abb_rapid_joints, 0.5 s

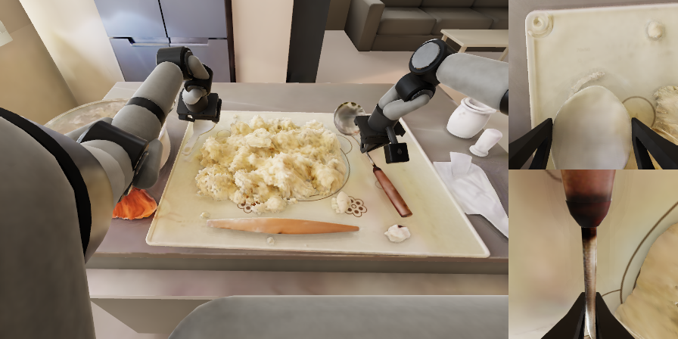R joints -58 37 -47 -67 -84 -71 -27, 568 -234 44, 16 3 -99, -12 99 1, 8. L joints -46 12 -13 -61 39 68 9, 686 204 56, 47 -4 -88, -9 -100 0, 65. Torso joints 699. Base. Camera 66 61 484, 70 0 -72, 0 -100 0
T_ROB_R: MoveAbsJ [-58.3,36.6,-47.3,-67.4,-84.1,-71.3,-27.3], vmax, fine, tool0;
T_ROB_R: g_MoveTo 7.7;
T_ROB_L: MoveAbsJ [-45.6,12.1,-13.5,-60.8,39.1,68.5,8.5], vmax, fine, tool0;
T_ROB_L: g_MoveTo 64.8;
Set_torso [698.7];
Set_base [0.0,0.0,0.0];

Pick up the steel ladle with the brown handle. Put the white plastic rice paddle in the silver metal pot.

T_ROB_R: MoveAbsJ [-70.2,37.0,-49.2,-62.0,-67.9,-76.4,-37.1], vmax, fine, tool0;
T_ROB_R: g_MoveTo 0.0;
T_ROB_L: MoveAbsJ [-59.3,19.6,-19.8,-59.4,34.8,76.2,-11.9], vmax, fine, tool0;
T_ROB_L: g_MoveTo 23.8;
